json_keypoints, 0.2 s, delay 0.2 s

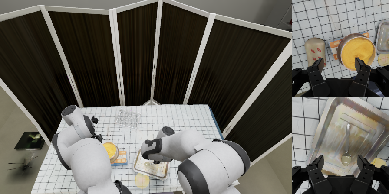R 339 -97 85, -2 18 -98, -99 -15 -1, 69. L 366 278 243, 3 -16 -99, -19 -97 15, 63. Camera -102 -3 1133, 69 -3 -72, -1 -100 3
{"right": {"points": [340.9, -118.2, 203.0, 382.6, -90.3, 85.3, 295.0, -104.0, 84.5]}, "left": {"points": [361.8, 296.8, 361.7, 357.8, 237.6, 249.4, 373.9, 318.5, 237.1]}}

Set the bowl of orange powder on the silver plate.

{"right": {"points": [324.9, -126.4, 264.2, 374.1, -98.8, 146.0, 270.3, -113.0, 145.9]}, "left": {"points": [358.8, 307.7, 390.8, 348.5, 238.6, 280.0, 370.5, 340.0, 264.4]}}
